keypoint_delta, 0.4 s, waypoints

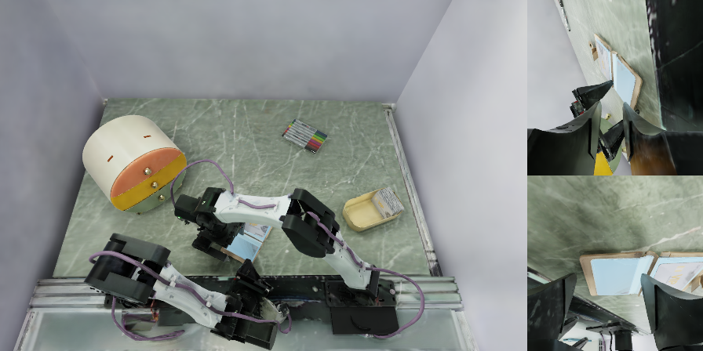R -59 925 320, 3 100 3, 43 -5 90, 81. L -8 886 239, 37 50 78, -24 87 -44, 27. Camera 948, 3 85 52, 100 -4 0

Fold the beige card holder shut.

R498512501499500495503500503 L500500500501496502499504498
